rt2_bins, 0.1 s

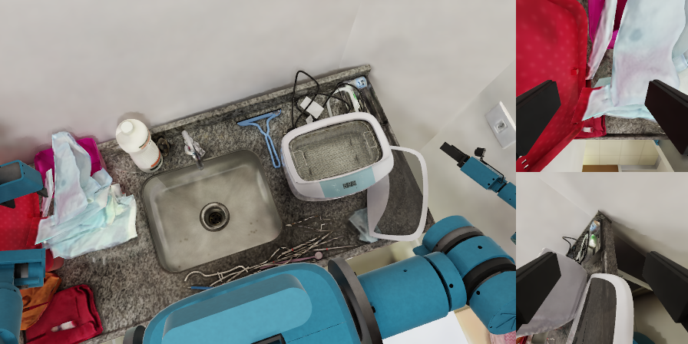R 293 -685 108, 90 34 -28, 0 -63 -78, 72. L 467 421 258, 1 -1 -100, 2 -100 1, 72. Camera 58 -28 1241, 29 -9 -95, -31 -95 0

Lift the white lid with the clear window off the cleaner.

0 128 128 125 135 128 128 0 128 128 128 128 128 128 0
